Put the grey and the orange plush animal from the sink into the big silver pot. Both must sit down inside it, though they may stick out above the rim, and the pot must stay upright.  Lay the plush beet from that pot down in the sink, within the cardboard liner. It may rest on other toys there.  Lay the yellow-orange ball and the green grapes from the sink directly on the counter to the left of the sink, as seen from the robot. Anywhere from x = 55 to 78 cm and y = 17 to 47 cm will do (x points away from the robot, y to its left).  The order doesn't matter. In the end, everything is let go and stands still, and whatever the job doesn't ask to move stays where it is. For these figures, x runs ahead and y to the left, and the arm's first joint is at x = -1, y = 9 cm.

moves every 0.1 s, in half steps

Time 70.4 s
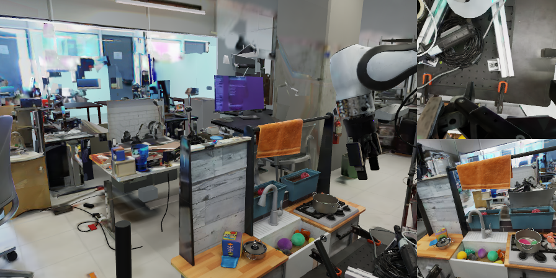C513 R605575437523596483427505432089e685487381

R494522519500508500484
R487544539502518499484
R484564559502526499487
R489558553500524497500
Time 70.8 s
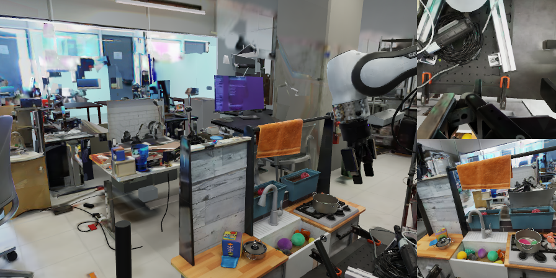C513 R603580441521596482423505436072e681485384

R489562555501526494500
R485562561502528496500
R482568567504530495500
R489556555504524495500
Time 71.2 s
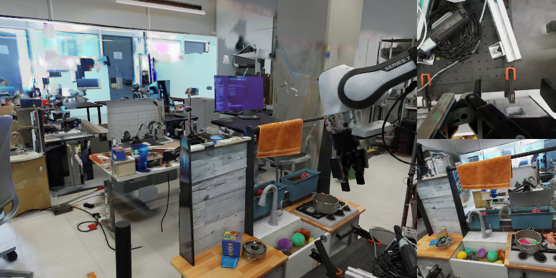C513 R600589448519596480416506446072e673481390

R488558558502524493500
R486560562504526495500
R480564571504530495500
R485550561504524495500
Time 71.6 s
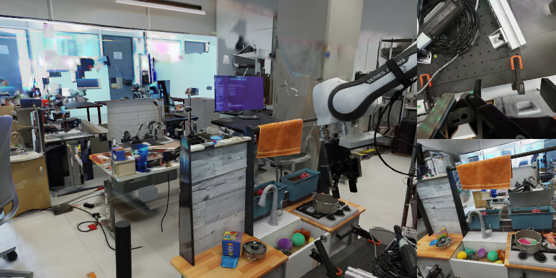C513 R599598456518596478410507457072e665479398

R483554562502524493500
R481558566504526495500
R479564573504528495500
R483552562504524495500
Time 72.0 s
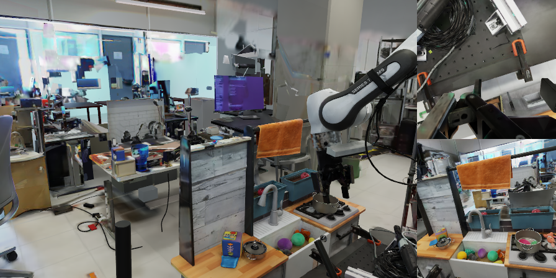C513 R596606464516596477406508468072e658478408

R483556562502524493500
R481560566502526493500
R480566574504530495500
R483556562502524496500
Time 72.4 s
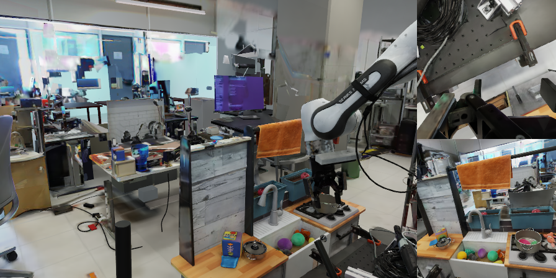C513 R594615471515596476402510480072e651479419

R484558563502524496500
R482562567502526496500
R480568574504530495500
R485556561502524493500
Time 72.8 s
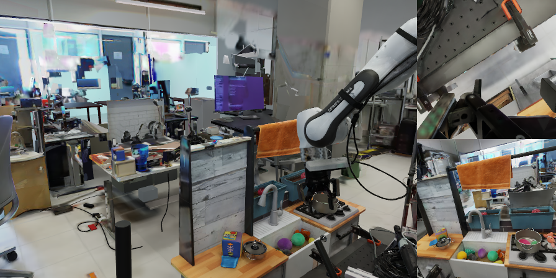C513 R591623479512596475401511492072e646482430

R484560563502524493500
R481562566504526495500
R480568574504528495500
R485556561502524496500
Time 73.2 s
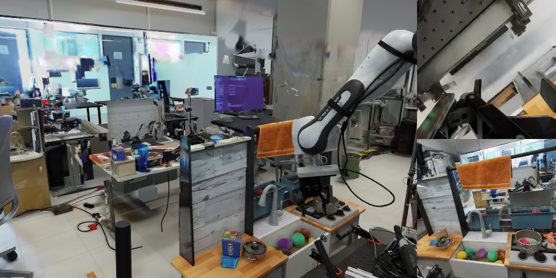C513 R588632487511596475401512504072e641487440

R486562562502524496500
R484564566504526495500
R482570573504528495500
R485558561504524495500
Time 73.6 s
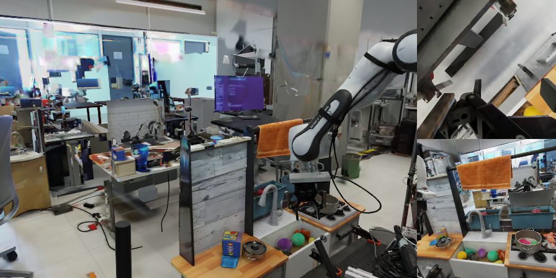C513 R586640495508596474402513517072e636493449

R484562563502524496500
R483566565504526495500
R480570571504528495500
R484558559502524496500
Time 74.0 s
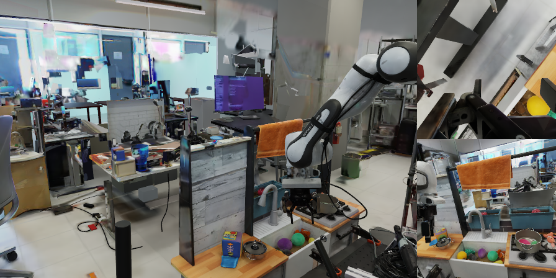C513 R584649503507596474405514528072e632500457

R482562560502524496500
R479564563502528496500
R475570568502530496500
R477560557500526497500
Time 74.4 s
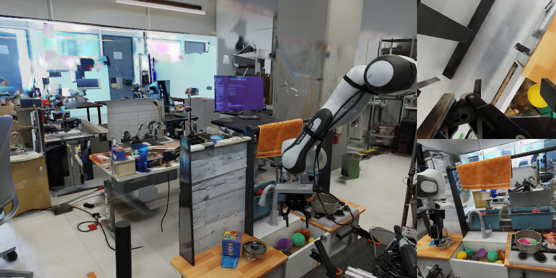C513 R582657512506597475409515539072e629508464

R475564558502526499500
R475566561502528499500
R472572567503532498500
R479558555502526496500
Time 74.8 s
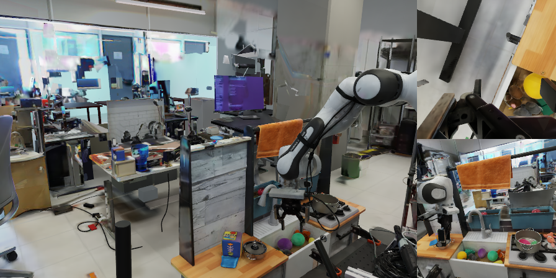C513 R580666519503597475415516550072e626517469

R475564558502526496500
R475566561502528496500
R473568565502530496500
R477560554500526497500
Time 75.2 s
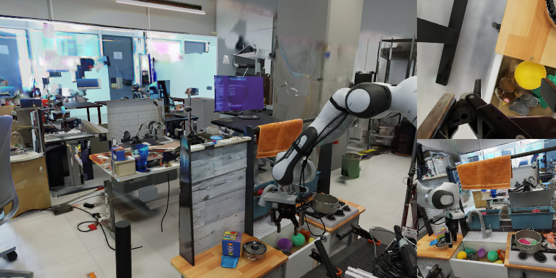C513 R577675528501597476421516560072e623526474

R478556548500524497500
R481548541500520497500
R483540537500518497500
R485534533498516497500
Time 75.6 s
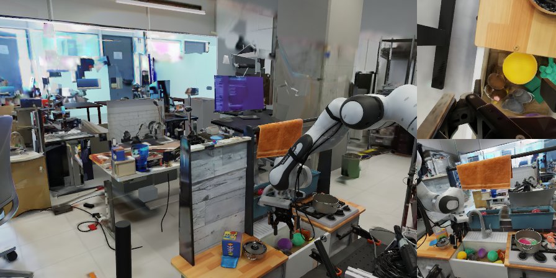C513 R575681534499597477427515567072e622535477

R487528527498516497500
R490522520498514497500
R492520516498512497500
R494516512498510497500
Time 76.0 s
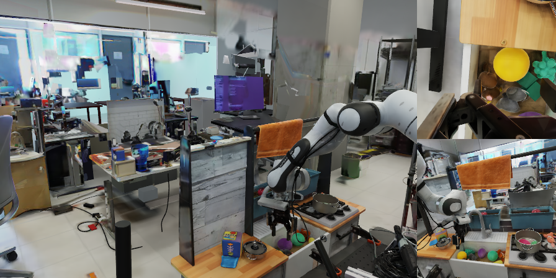C513 R574685537498598478430514570072e621540478

R495516511496510495500
R494514509496510495500
R495512506496508495500
R497508502496506498500
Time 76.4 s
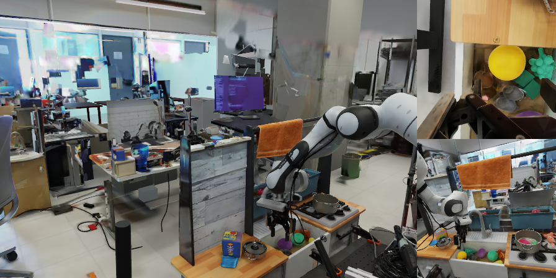C513 R573687539498598479432514572072e621543479

R499504498496504498500
R500500497496504498500
R500498497496504498500
R502498496495504496500
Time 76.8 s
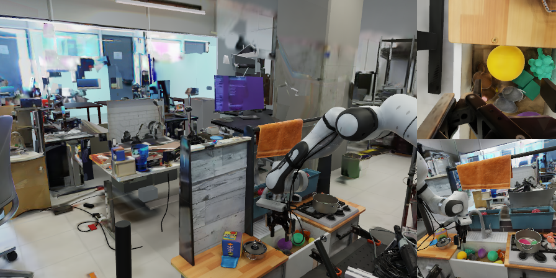C513 R573687539497597478433515573072e621543479

hold
hold
hold
hold
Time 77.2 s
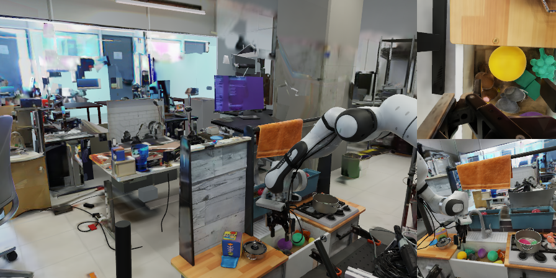C513 R573687539499597477434517573072e620544478

hold
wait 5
R495528496
R491558492501498502500
R487578489
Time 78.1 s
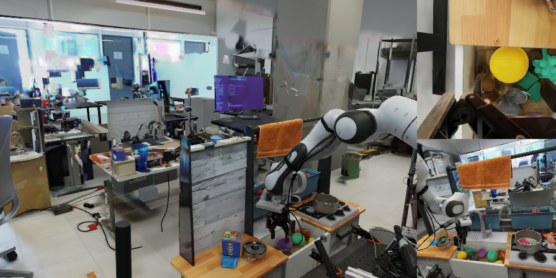C513 R573690538499597476434518573072e619547478

R487588489
R484584495
R484572499
R485558503504500505500
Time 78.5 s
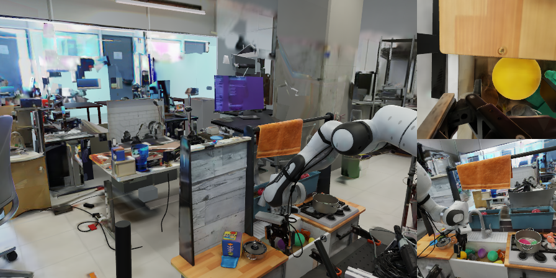C513 R573702535500597475434519572072e618555479

R485544506504500505500
R486528508504500505500
R488524507504500505500
R488524501
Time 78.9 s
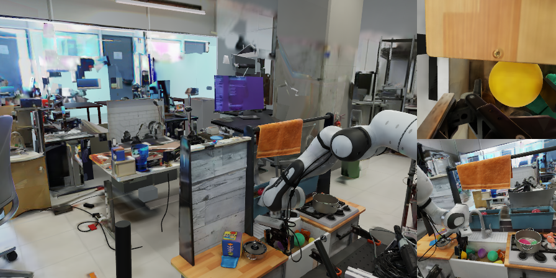C513 R572706535500597475434519573072e618560479

R490526500
R490528497
R489528498
R488522501505500504500
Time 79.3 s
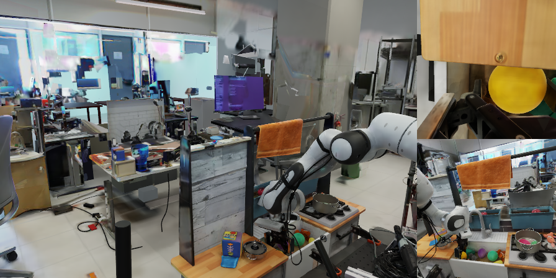C513 R573709534500597475434519572072e618562479

R488518504505500504500
R489512505505500504500
R490508507504500505500
R492506506504500505500
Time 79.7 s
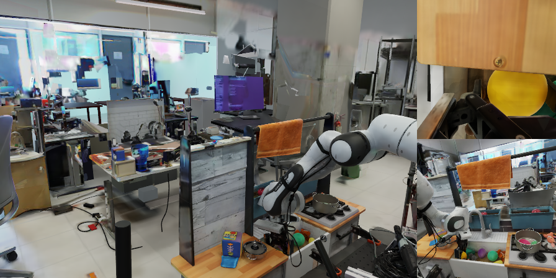C513 R572710534500597475433519572072e617563478

R492506506504500505500
R494506505504500505500
R492506503
R496504501
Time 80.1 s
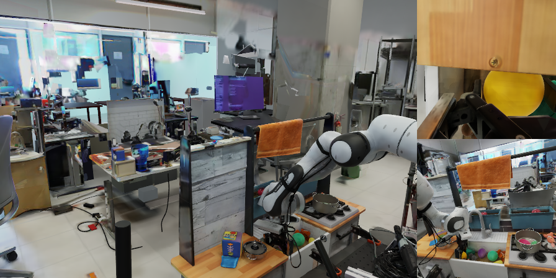C513 R571710535499597476433517573072e617564478

hold
hold
hold
hold
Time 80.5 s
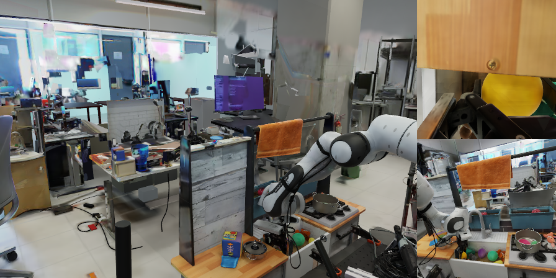C513 R571711535498597477434516573072e618564479

hold
hold
hold
hold
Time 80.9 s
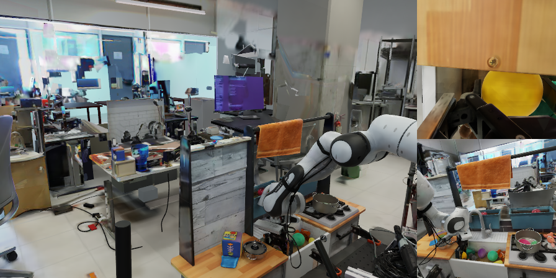C513 R571711535498597477433516573072e618564479

hold
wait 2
R502498499502500499460
R502498499502500499460
R502498499500500500460
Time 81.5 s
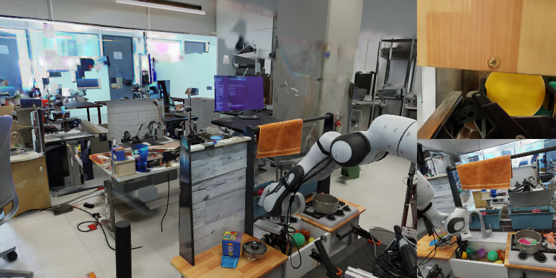C513 R571711535498597477433516573062e618564479

R502496499500500500460
R502496499499500498460
R502496499499500498460
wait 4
R501484502
R502472506
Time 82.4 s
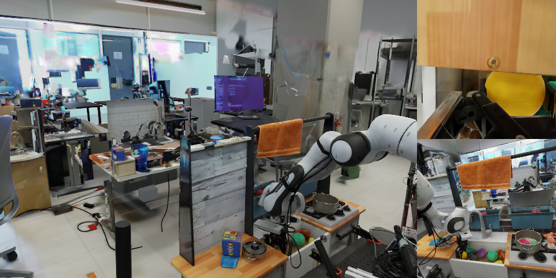C513 R571710535498597477433516573062e618563479

R504442512
R507416517
R512394516
R515382511
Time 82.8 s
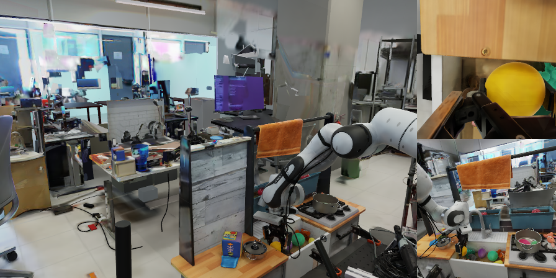C513 R570700538497597478433515573062e618556479

R517412503
R515448494
R515480489
R513500491
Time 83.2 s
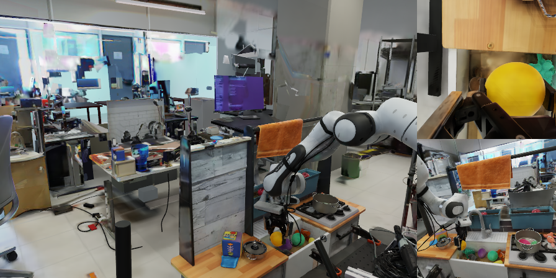C513 R571690539498597477433516573062e619547478

R511506495
R507504500
R502502503
R501500504
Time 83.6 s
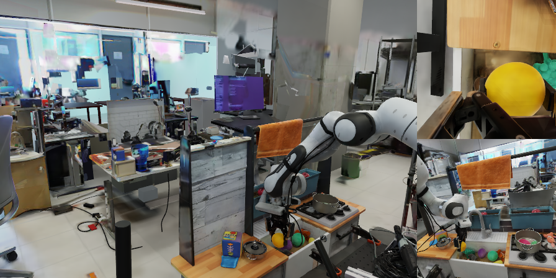C513 R573691538499597476433517573062e619547478

R498500504
R498500504
R498500504
R497500502
R497500502
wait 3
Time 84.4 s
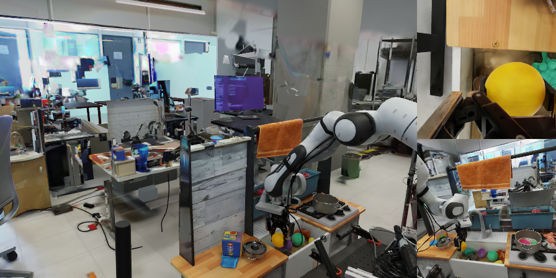C513 R572691538498597476433517573062e619547478

hold
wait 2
R479460485510492503490
R457420472518486504490
R434390444528478507490
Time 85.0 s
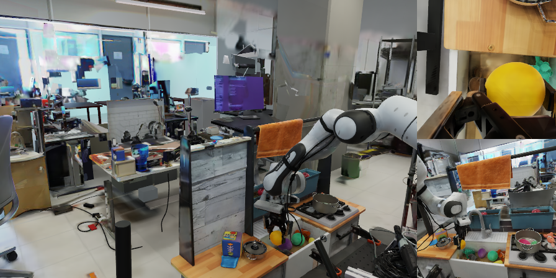C513 R569687538497598480430512571062e618543476

R424374417533474508490
R437396397531474505490
R457426390527476503490
R473452396526480501490
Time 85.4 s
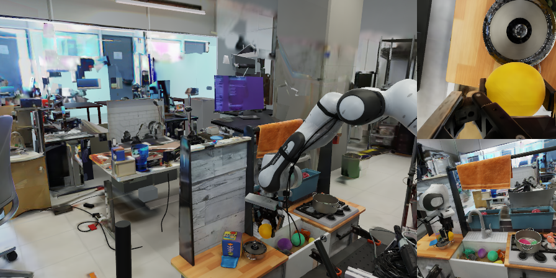C513 R554673526494599492422500562062e613528467

R494472425520486500490
R490478433523488501490
R478478437524488502490
R465476432525486504490
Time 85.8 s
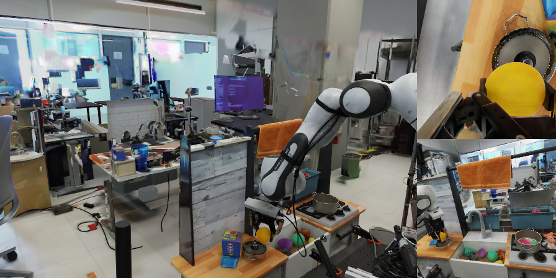C513 R550672516492600500417494556062e609522460

R468476439521488502490
R458476439522488503490
R451474444522488503490
R441474444525486504490
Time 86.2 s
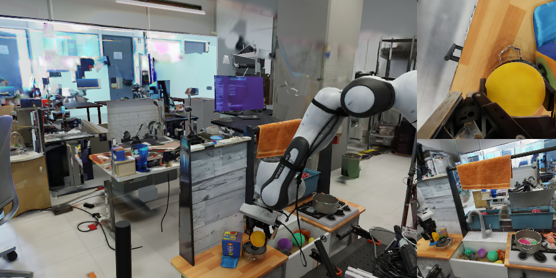C513 R542670507491599508414488549062e604520452

R453476453521488505490
R445476456522488506490
R440476459522486506490
R430476459525484507490
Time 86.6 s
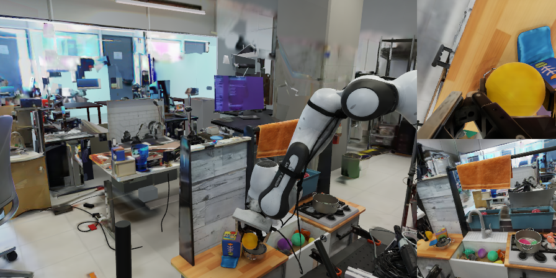C513 R533668500488598516411482541062e599520444

R441482467519488506490
R432486468520488507490
R424490474522486506490
R411490481523484508490
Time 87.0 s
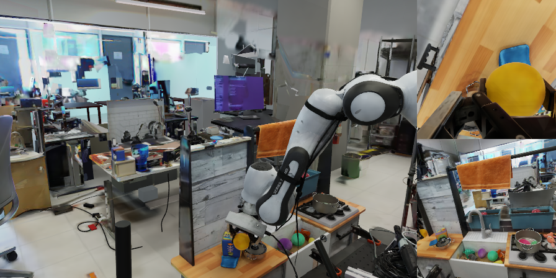C513 R523665495485596523408478533062e595520435

R419496485520486507490
R419522490522486509490
R420544499523486508490
R416564504524484509490
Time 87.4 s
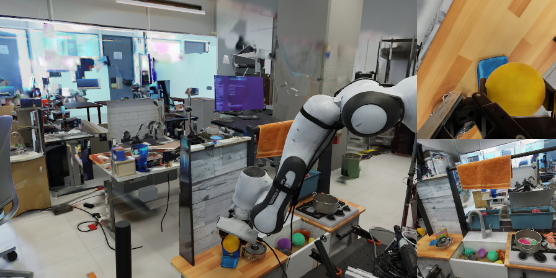C513 R513665492481594529407474525062e590525429

R430580509522486509490
R447584512518488507490
R462580516513490508490
R469566515510492507490
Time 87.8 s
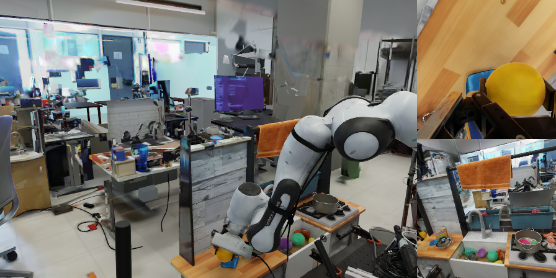C513 R508677493479592534406471519062e585537427

R472552513510494507490
R474538509508496507490
R476532505505496506490
R478526501505496506490
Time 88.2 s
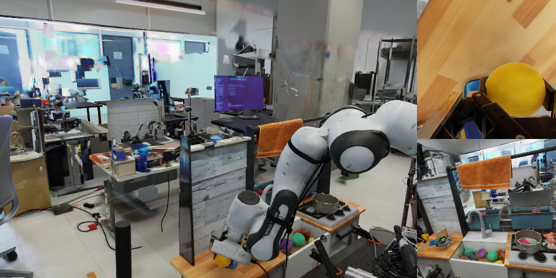C513 R507682495478591536406471517062e583544427

R480526497503498508490
R483526497503498508490
R484526499502498506490
R484526499502498506490
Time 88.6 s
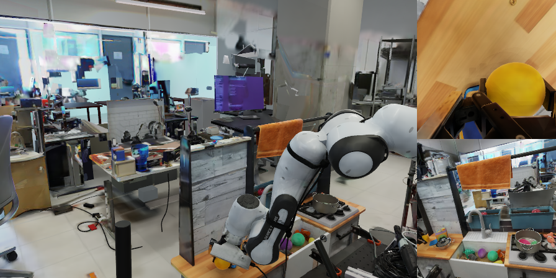C513 R507685495478591536406471517062e583546427

R484520499502498506490
R486514498502498506490
R487510499502498506490
R489506498502500506490
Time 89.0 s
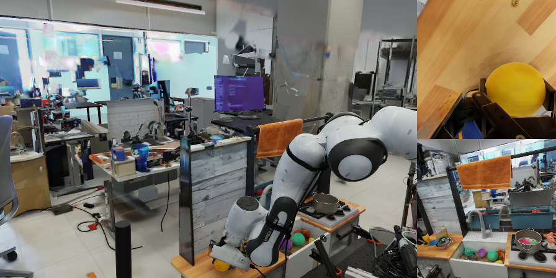C513 R506686495478591536406471516062e583548427

R489506498502500506490
R489506498502500506490
R490506497502498506490
R493506498
